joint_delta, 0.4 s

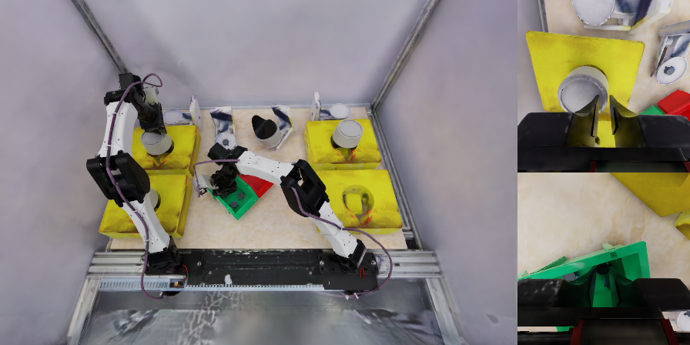R joints 54 136 115 -49 -28 -63, 267 149 32, -22 51 -83, 86 50 8, 26. L joints 11 120 121 -63 5 3, 471 383 181, 47 1 -88, 10 -99 4, 19. Camera -111 -23 857, 49 3 -87, 0 -100 -3

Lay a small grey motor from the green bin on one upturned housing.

R464441657281513521474 L414508618480512476527
